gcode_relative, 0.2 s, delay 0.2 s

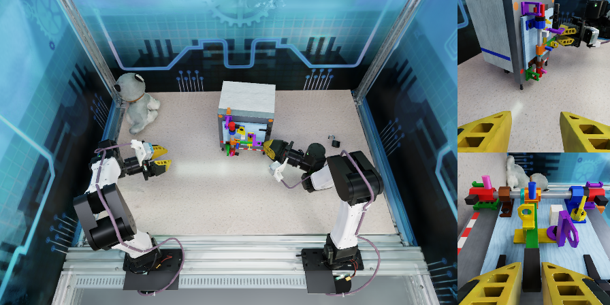R 381 -96 139, 48 88 0, -1 1 100, 13. L 306 259 190, 42 -88 -21, -90 -43 0, 39. Camera -151 34 984, 51 1 -86, 0 -100 -1

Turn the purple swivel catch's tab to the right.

T1 G91 G1 X-1.1 Y0.2 Z-0.2 A0.0 B0.0 C0.0 S28.4
T2 G91 G1 X0.0 Y0.0 Z0.0 A0.0 B0.0 C0.0 S39.8
